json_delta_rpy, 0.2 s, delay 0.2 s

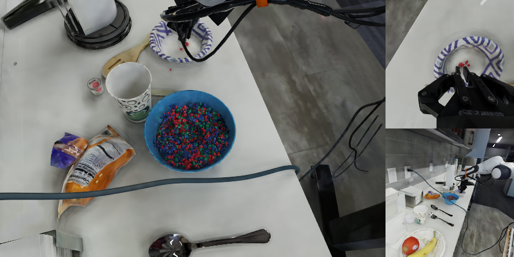R 703 -351 29, 13 -6 -99, 49 87 1, 15. Camera 655 169 539, 2 -46 -89, -100 -6 1

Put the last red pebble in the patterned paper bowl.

{"arm": {"position": {"x": 0.4, "y": -0.2, "z": 29.3}}}
